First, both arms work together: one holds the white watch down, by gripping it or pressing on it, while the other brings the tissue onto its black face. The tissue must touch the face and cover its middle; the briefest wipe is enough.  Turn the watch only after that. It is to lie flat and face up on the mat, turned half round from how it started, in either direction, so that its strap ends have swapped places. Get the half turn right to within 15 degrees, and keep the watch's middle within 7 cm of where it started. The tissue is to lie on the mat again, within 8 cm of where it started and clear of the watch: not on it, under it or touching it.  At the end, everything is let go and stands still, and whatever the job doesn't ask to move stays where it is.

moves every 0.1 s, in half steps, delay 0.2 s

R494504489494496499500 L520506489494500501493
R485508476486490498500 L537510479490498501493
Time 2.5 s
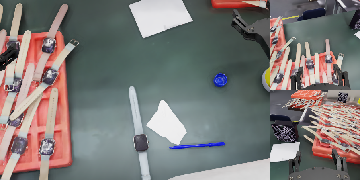C573 R564673351475528593596495528073e598662210 L426673328510557581599500488072e438663202

R481508467482486499492 L557514472486498500483
R479508463480486499492 L563516469484498502486
R481508467482488497495 L561514472488498502491
R481506467482486497495 L561514470486498502485
R477510464480484499495 L560520462479498503487e389436486
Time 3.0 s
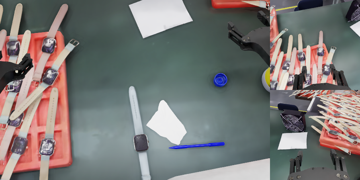C573 R560676343466542584593499538065e602661210 L438676321508565575600499491054e438662201

R482506469484486498500 L559522458477498505491e405442500
R482506469484486498494 L570530450473498506486e432458512
R479508465480486497495 L575530446473498506487e460476525
R480504469482488497500 L569524454479500505492e484494528
R476504468482486497495 L569520459482500501488
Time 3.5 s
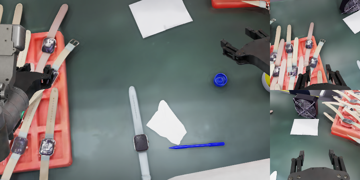C573 R555680334457558570587506549057e607659213 L451680314505576565600498494031e427656201

R475510462480486497495 L565520467482500497489
R477510466482488497500 L560516474484500496492e499504534
R473514462482488495494e523494526 L556518474485498494491e460476541
R472516458481488493495e555478540 L555524472483498493492
R475516460483488491500 L548524473483498493495
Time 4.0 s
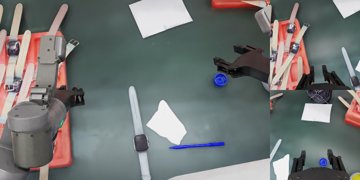C573 R549684324452570553582513556050e614657220 L468686305507585552600494497017e425655209

R478524456482488485495 L544526474483498491495e446448555
R473532448481490481495 L546530472481498489500e469466546
R478530456484492482500e545462567 L540526477483498491500
R476528456486492482495e521478564 L539524479483498489500
R474534454485494480500 L548528477482498485500
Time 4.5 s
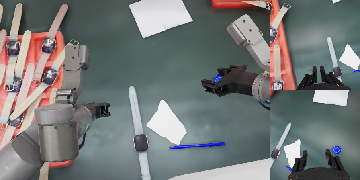C573 R542690312456582536579515560043e626650233 L481693297514592537599484501008e415646220

R475530460486494482500 L539526479486496486500e497492520
R472528459488496482500e475514545 L542526478484496486500e493488523
R472530458486496482500 L538526475484498488500
R472528459488496484500 L539524479486498488500
R484516482495498491500e496490544 L524514487491498493500e493488519
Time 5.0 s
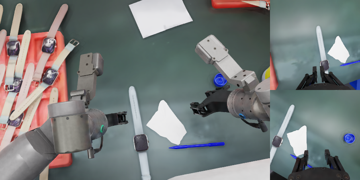C573 R537697301469592524579510561039e625650245 L491699292525594525596473507008e416646224

R486514482495498493492e509470560 L520512489493498495491e489480523
R492516483494498489492 L514514490492498497491
R490514482496496489495 L518514488491498495500
R494510489497498492500e501464563 L519510493493500493500
R495508491497498493500e498466554 L515508492495500495500e492484515
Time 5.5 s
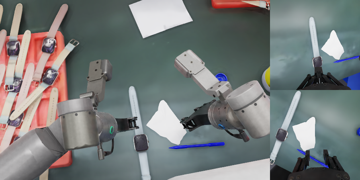C573 R533702294477596517579508561032e623647258 L497702288530594518594467511000e416645227

R497508493499498494500 L511508492496500497500e487480518
R495508491497498493500 L505508497496500497500
R494508489497498495500e491478537 L509508495
R495506495499498496500 L509508495496498497500
R499504496 L509506495e496490512
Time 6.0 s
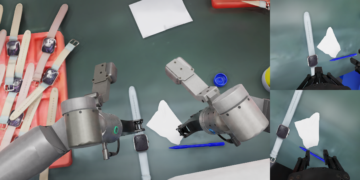C573 R531705291483598513579506562032e622641269 L501704286534593514592464513000e415643230

Re497486518 L505504497e492488511
Re500486516 L496500499
hold
hold
hold
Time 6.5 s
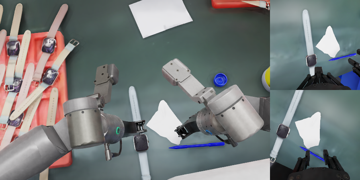C573 R530705290484598512578505562032e621638273 L502705286535593513592463514000e415642232

R495514505 L500510512
R492524513500502500500 L500520526
R487540518e481496521 L502532545
R482550524498502500500e476494527 L502540557
R485550532500502498500 L501542561
R483550532500504498500 L501542561
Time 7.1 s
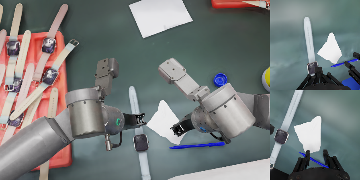C573 R528713294484598512579506561032e618639275 L502711294536593513592463514000e418644235

R487540518 L500542553
R493532507 L499540546
R498524500e495494509 L501532524
R500520498e496492512 L501524508
R500512500500500500468 L502514500
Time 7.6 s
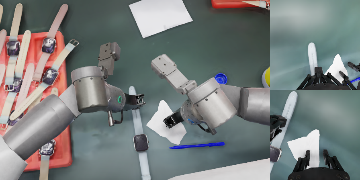C573 R525721298484598512580505560032e613640277 L502720305535593513592463514000e423647241

R502510500500500500469 L502506498
R506508499502502498482
R503502494500500500492
R503502494498500500492
R501502496498500500492
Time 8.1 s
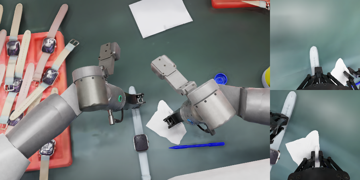C573 R525722299484598513580505559009e613639278 L502722306535593513592463514000e425648241

R498472500 L502504498
R497450504 L500504498
R492442513 L500506498
R495466509 L500506498
R497472508e501470524 L500506498
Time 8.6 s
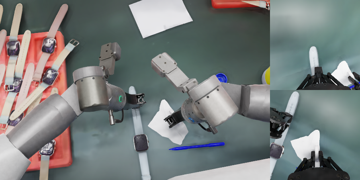C573 R525715299485598511580506559009e614637279 L502722306535593513592463514000e425648241

R499472506e500464530 L500506498
R499470510 L500508498
R497476506 L500508498
R497480504 L500508498
R497482506e497470522 L498508498
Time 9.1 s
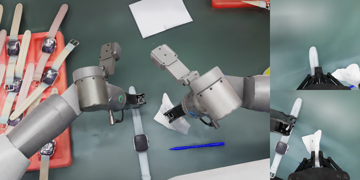C573 R525709299484598512580506559009e614631284 L502722306536593513592463514000e425648241

R497482506e496464526 L498508498
R501482506 L498510498
R499484504 L498510498
R500492502 L498510498
R500496502e496480514 L498510498
